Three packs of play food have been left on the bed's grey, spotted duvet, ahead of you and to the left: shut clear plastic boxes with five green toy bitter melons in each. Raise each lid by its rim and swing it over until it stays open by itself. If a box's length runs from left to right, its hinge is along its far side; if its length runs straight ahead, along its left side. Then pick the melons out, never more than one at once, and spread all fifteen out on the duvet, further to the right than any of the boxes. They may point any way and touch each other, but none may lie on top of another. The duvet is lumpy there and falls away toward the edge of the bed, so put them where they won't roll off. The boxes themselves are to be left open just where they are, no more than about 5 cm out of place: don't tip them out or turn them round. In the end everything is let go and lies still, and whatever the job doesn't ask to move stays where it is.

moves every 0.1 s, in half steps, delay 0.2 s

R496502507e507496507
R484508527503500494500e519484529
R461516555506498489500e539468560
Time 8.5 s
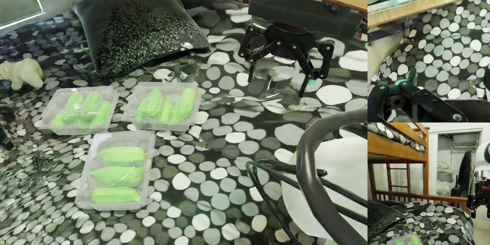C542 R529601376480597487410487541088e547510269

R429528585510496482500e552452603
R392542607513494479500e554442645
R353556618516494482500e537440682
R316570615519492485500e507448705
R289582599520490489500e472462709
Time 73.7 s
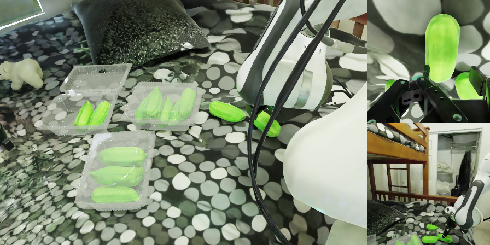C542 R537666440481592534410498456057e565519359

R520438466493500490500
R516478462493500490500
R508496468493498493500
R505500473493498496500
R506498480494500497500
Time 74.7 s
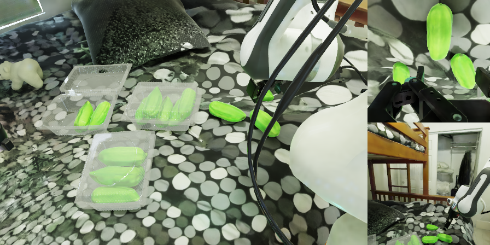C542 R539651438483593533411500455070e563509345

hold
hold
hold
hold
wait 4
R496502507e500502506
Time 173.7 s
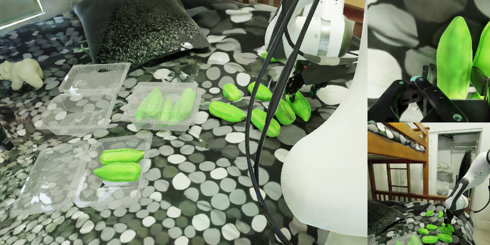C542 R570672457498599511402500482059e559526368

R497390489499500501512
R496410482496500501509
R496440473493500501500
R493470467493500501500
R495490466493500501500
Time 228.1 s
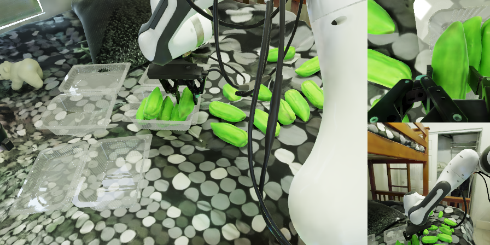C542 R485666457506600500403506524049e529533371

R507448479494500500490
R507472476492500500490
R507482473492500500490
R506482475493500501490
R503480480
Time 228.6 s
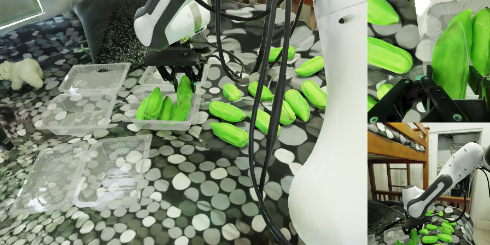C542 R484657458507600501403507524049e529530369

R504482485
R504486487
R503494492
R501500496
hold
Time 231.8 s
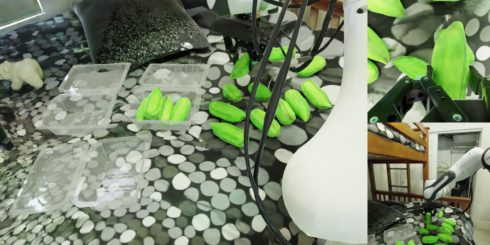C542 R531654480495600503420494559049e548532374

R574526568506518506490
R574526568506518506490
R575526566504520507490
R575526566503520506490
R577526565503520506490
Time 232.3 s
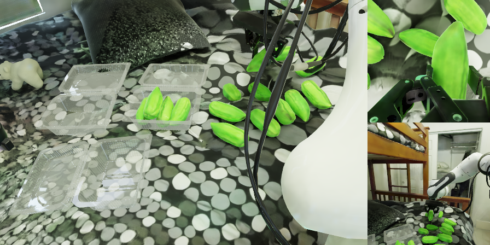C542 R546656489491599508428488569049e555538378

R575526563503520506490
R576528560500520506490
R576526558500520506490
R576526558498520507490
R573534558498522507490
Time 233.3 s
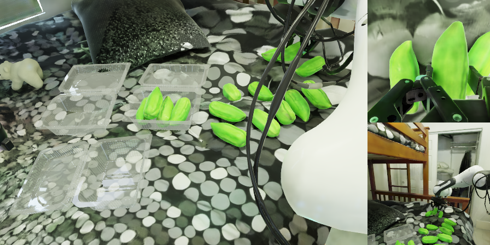C542 R575663507486598516448479582049e566559385

R497546511496506499490
R496534510496504499490
R494522508496504499490
R494514506496504499490
R494512503496504499490
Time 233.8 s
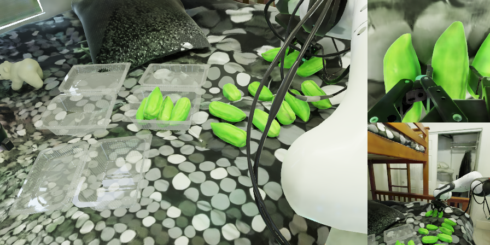C542 R577671509485598516449478583049e567568387

R494512500496504499490
R493512498496504499514
R493512498496504499511
R494510500496504499511
R499508499496504499505
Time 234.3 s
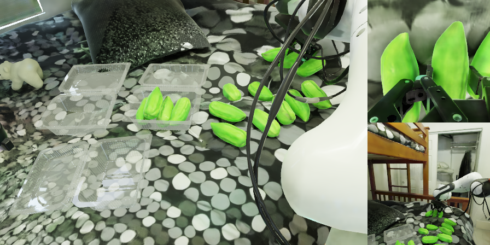C542 R577672510485598516449478583052e567569387

R503506500
R507504499
R507502499
R506500500
hold
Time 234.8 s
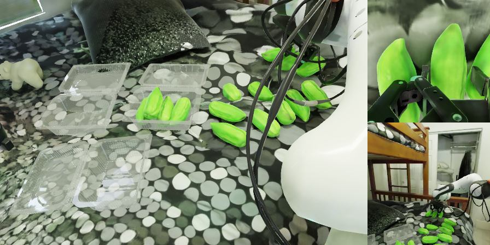C542 R576673510485598515451480585060e566572388

hold
hold
R500460497
R500420497
R499384496500498500511
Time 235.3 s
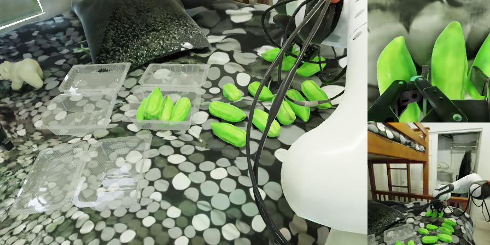C542 R576673510486598515451480585060e566571388

R497358491500498500511
R497390486497498500509
R496434479
R495478474
R496502476
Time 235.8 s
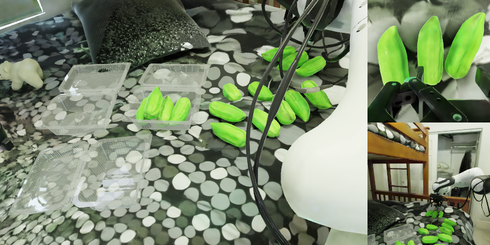C542 R577654513487598516450479584071e566564387

R497506477
R497502480
R497502483
R496504487
R496508493
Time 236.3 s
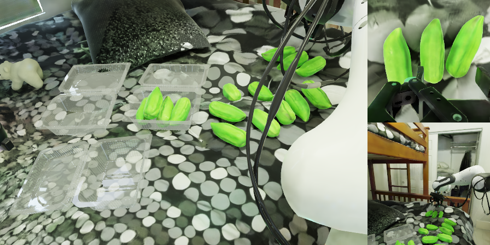C542 R577652511487598515450481584071e566561386

R496510499
R497508503
R499504504
R501502504
R501500504
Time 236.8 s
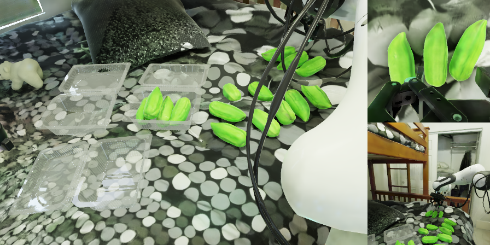C542 R576653509486598514450481585071e566558385

R501500504
R501500504
hold
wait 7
R499504501
R500504500
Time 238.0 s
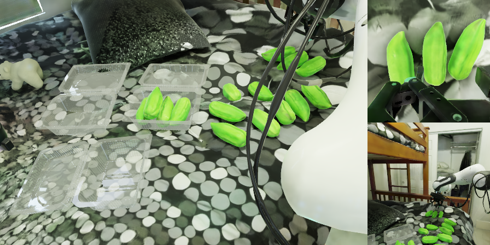C542 R576652510486598515450480585071e566559385

R500504500
hold
hold
hold
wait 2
R476498498500496500500e492492500
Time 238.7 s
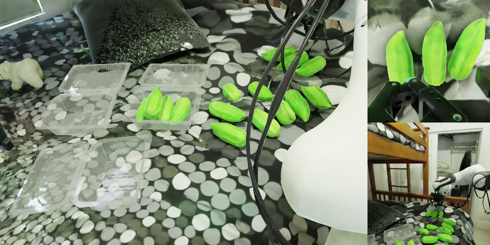C542 R576653510486598515450480584071e566559386

R415496493497486497500e465480501
R326490482496470493500e426460499
R233484455492452489500e384434490
R281482453492462489500e403434486
R249472417492452483500e384412470
R234466376492444480500e375394449
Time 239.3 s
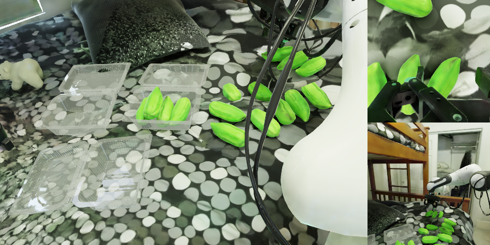C542 R557653511485598513440481577071e559558386

R312470390493458484500e406404452
R287466355493452482500e393394433
R283464326495444480500e394388416
R349472356496458484500e425406428
R347470337499456484500e425404414
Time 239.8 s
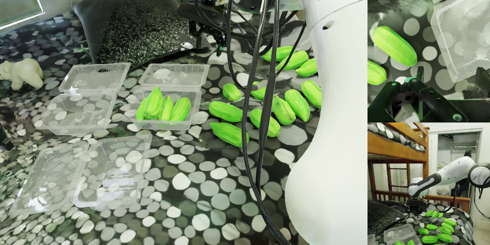C542 R499649494490599503414490550071e535548381

R368470333500456486500e436406409
R388474336500458486500e446412410
R426476366502468490500e464424423
R476480415502482493500e485442445
R518486461504494496500
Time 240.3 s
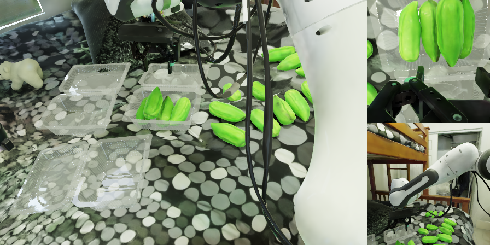C542 R462646466497600499402498521071e519537370

R537490486
R537492495
R527492490
R520492489
R517494486
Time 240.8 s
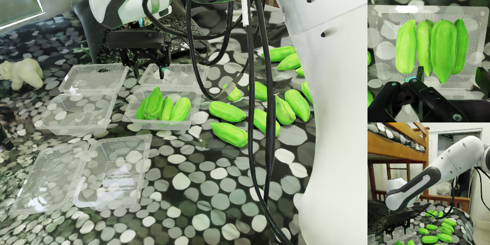C542 R459645459500600499401500516071e517533365

R513498485
R509504486
R503506492
R499506496
R497504500
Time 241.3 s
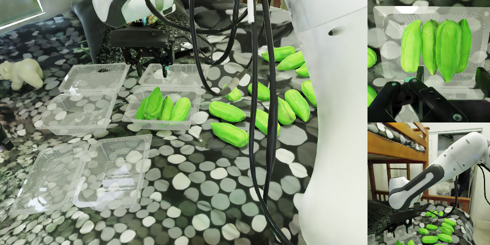C542 R462643458500600501401500516071e518530363

R497502503
R497500506
R497500506
R496500504
R496500504
R496500504
R496500504
R496500504
R496502504
R497502503
R499504501
R499504501
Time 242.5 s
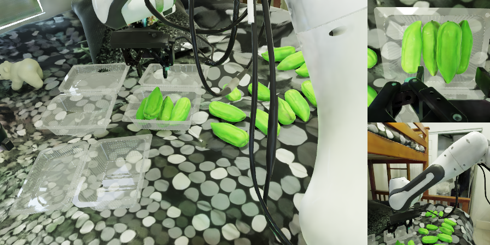C542 R462643458500600501401500516071e518529363

R499504501
R489530500510500499492
R479556498520498497492
R477578497528498495494
R483592491531498492500
R495596489521500493500
R504592490513500496500
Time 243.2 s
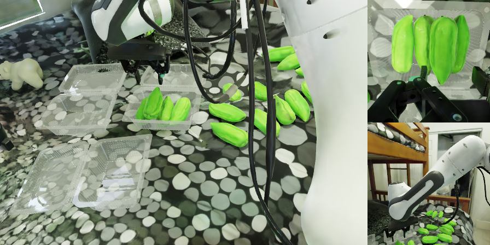C542 R458650459500600510401499515063e515532363

R511574497509502497500
R514556503506502497500
R511538503
R506524500
R501510501
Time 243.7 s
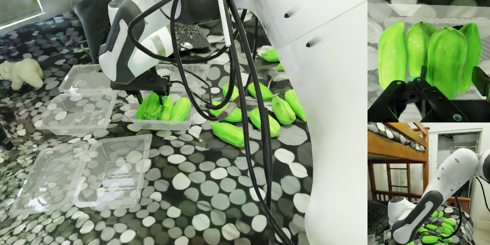C542 R458667458502599516401500515063e510538365

hold
hold
R503498503
R503498503
hold
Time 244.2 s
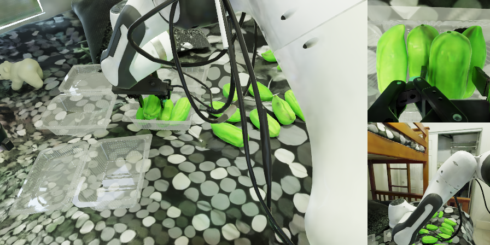C542 R458669458502599516401500515063e509539365

R501500499503500500460
R503500497501500501460
R504502496500500500460
R503502494500500500460
R503502494500500500460
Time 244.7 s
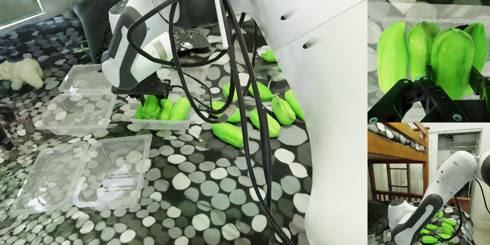C542 R458669459503598518401500515051e509539365

R503502494500500500460
R503502494
R503500494
R503500494
R503500494
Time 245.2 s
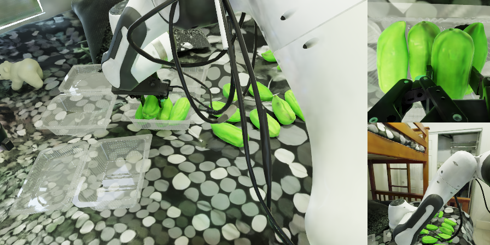C542 R458669459502598518401500515050e509539365

R503490494
R504480496
R504442496
R503402497
R501406499
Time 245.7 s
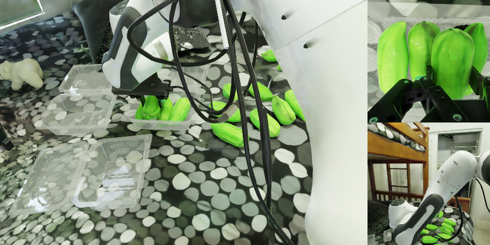C542 R458668458502598518401499515050e509538365

R504424496
R506454492
R506478492
R504488493494498497490
R503488497
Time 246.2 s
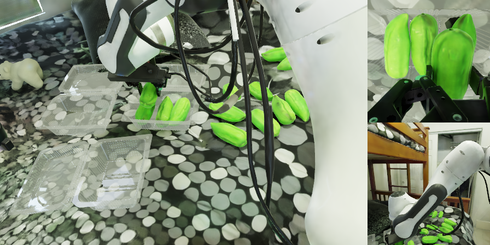C542 R458658459501598519401498516050e512533362

R499488501
R497488503
R496492504
R496498504
R494502503
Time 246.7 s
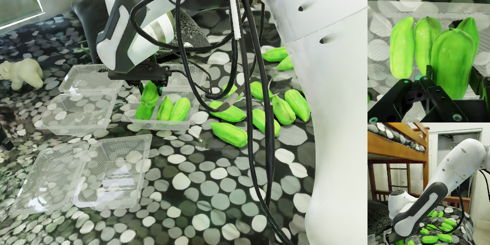C542 R459657458503598518401500516050e512532361

R494504503
R496504504
R496504504
R499504504
R499506504
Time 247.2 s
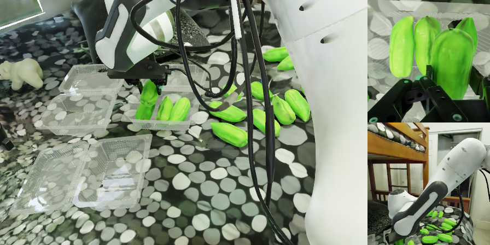C542 R458656458503598517401500514050e512532361

R497506503
R497506503
R496504501
hold
hold
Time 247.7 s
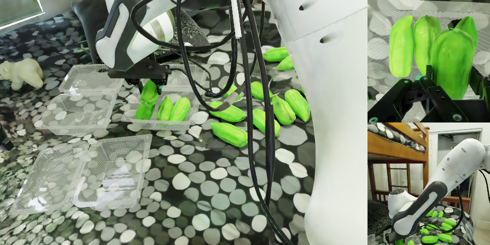C542 R458656458503599517401500515050e512532362

hold
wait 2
R506452503
R511404506
R541386525
R570384541503500500490
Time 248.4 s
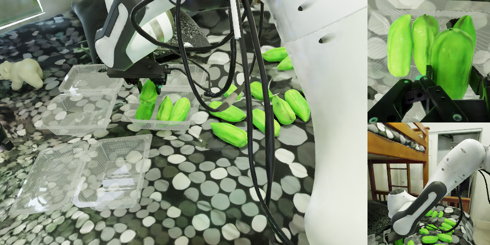C542 R458655459502598517401500515050e513532362

R590420549
R595460549504500499490
R591490545
R583504542
R577508545504498499490
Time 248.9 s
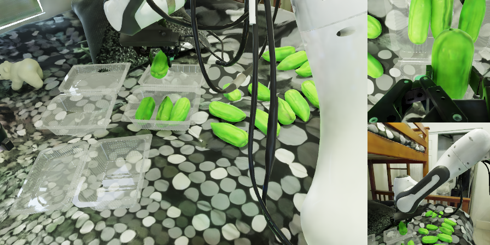C542 R470639469502598519401499515050e519526361

R574508551506498500490
R573508558508498500490
R571508565508498500490
R570508566508498500490
R570508569510498502490
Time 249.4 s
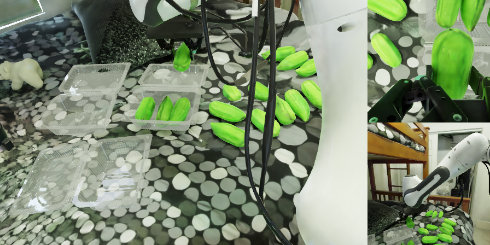C542 R486640476503598519401501514050e524527364

R571508570510498502490
R571508570510500502490
R571508570510500502490
R570508572511498500490
R568508573511498500490
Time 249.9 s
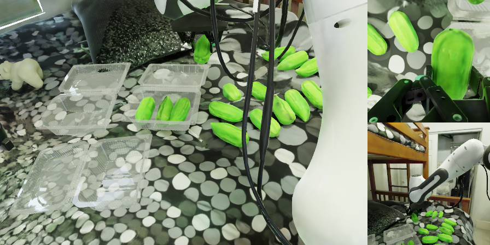C542 R500641487503598521401500514050e529530369

R568508573510498499490
R570510575510498499490
R568510573508498500490
R571510573508498500490
R571510573508498500490
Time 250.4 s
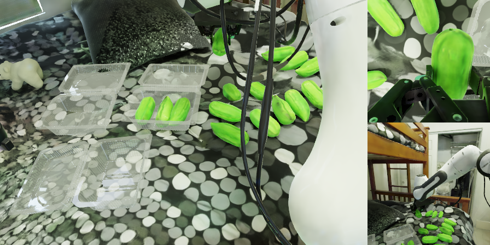C542 R515642498504597524401500513050e534535374

R568508570508498500490
R566520567508498500490
R563532565507498502490
R558540563506498500490
R543562553
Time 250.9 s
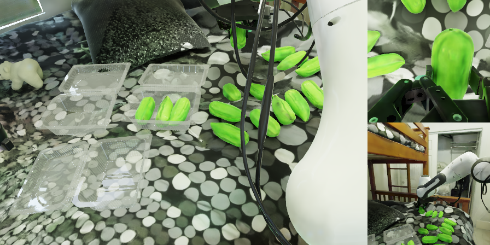C542 R530644509503596527401500512050e539543379

R528578543
R516588534
R504592527
R500594525508500500490
R498592524508500500490
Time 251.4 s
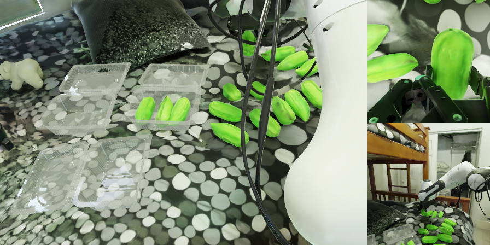C542 R538655514503596527401500512050e542553385

R497582523508500500490
R498570521508500500490
R498552521508500500490
R498540521508500500490
R498526521508500500490
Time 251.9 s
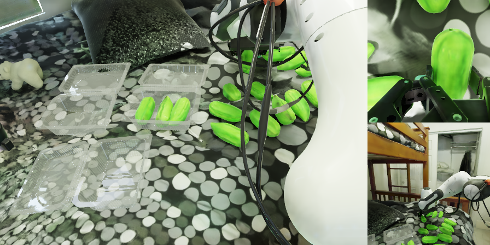C542 R538673514504596526401501511050e542565388

R497518520508500500490
R498510518508502500490
R498506516507502502490
R498506513507502502490
R500506511507502502490
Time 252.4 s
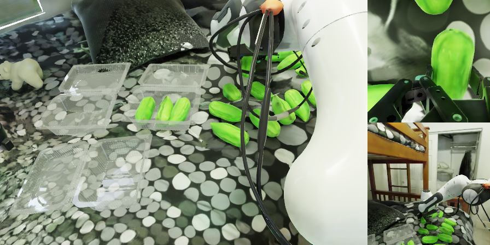C542 R538678516504596527401501511050e542570389

R500506511507500502514
R500506511506500500511
R500506508506500500511
R500504506504500499505
hold
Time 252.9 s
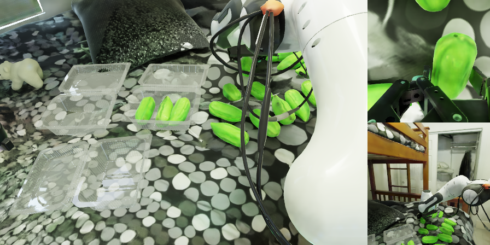C542 R538678516503596528401500511059e543570389

hold
R500494500
R500494500
R501496499
hold
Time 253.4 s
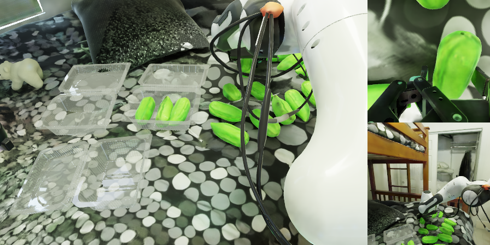C542 R538679517503595530401499511061e543571389

hold
R500458497
R500418497
R501384496
R503364486
R505360473493502498509
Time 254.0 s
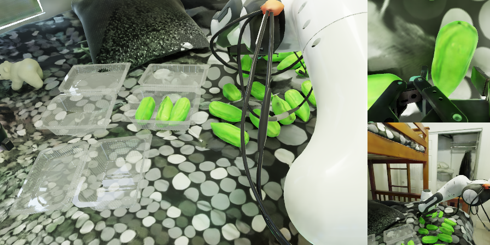C542 R537673520502595532401499511061e543569389

R505362465490500498509
R503408460489500497507
R505450459489500497500
R505488462490500498500
R503508466492500497500
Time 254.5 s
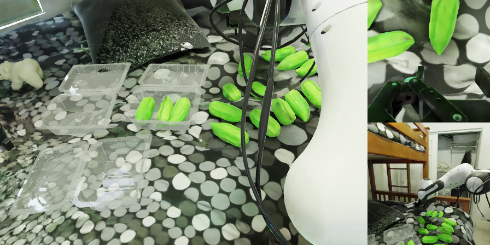C542 R537648522502594534401498512070e543556386

R505512470492500497500
R503506475493500498500
R503498480
R502492484
R502492490
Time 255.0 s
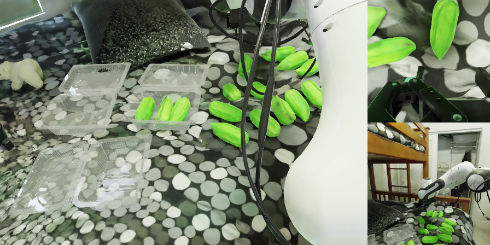C542 R538649519503595531401499512070e543553385

R500494494
hold
hold
R500504503
R501504504
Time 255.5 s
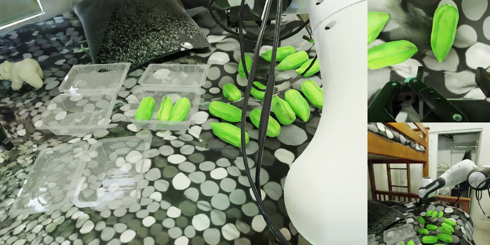C542 R538648517503595530401499512070e543551384

R501502504
R500502506
R500502506
R499502504
R499502504
R500502506
R477502494499500501500e492498497
R419498462493500504500e472476485
R337494410483502508500e447448468
R260488345473502510500e423414444
R308482363477502508500e440418447
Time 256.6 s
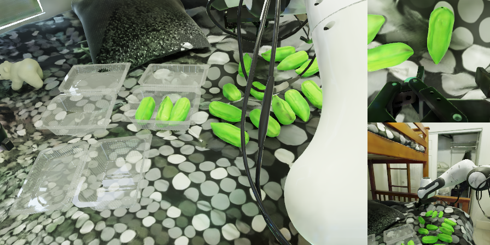C542 R533649515502596528401499512070e540550383

R300472317473502507500e440398427
R311468277469504502500e448388412
R373474317475504502500e469406427
R376472297475502500500e470406418
R400474305477502497500e480414419
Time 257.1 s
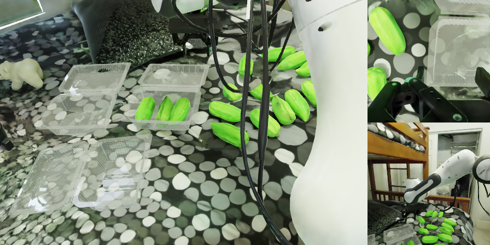C542 R490648488498599513401496513070e527539374

R425480331480502497500e490428432
R459482383487502498500e499448450
R491484436494502500500
R512488472
R514490486
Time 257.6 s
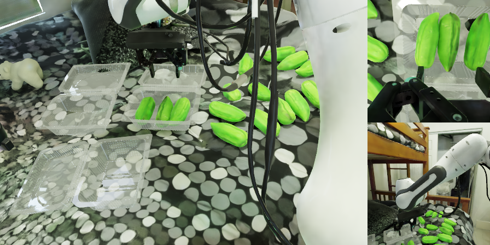C542 R471645460500600501401500514070e521528364

R510492490
R506492492
R502492493
R499492496
R497496497
